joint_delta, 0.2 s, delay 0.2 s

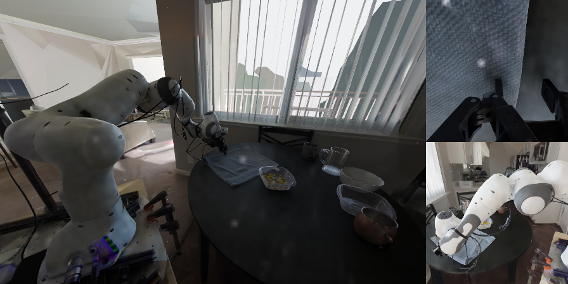R joints 43 64 -20 -78 13 158 29, 723 338 17, 38 -2 -93, 4 100 -1, 50. Camera 108 -425 530, 51 76 -40, 83 -56 1

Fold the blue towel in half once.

R497498503497501501498450
